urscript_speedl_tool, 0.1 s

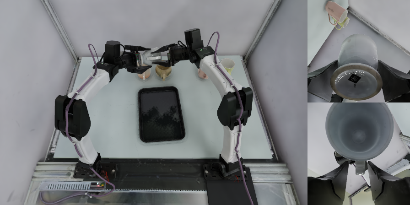R -10 616 610, -90 36 25, 13 76 -64, 39. L -42 651 644, 71 38 59, -4 -82 57, 75. Camera 947, -2 86 52, 100 2 0

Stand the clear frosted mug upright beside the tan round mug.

speedl(in_tool([-0.001, -0.006, -0.001, 0.00, 0.00, 0.00]), a=5) # right
rq_move(255) # right
speedl(in_tool([0.000, 0.000, 0.000, 0.00, 0.00, 0.00]), a=5) # left
rq_move(152) # left
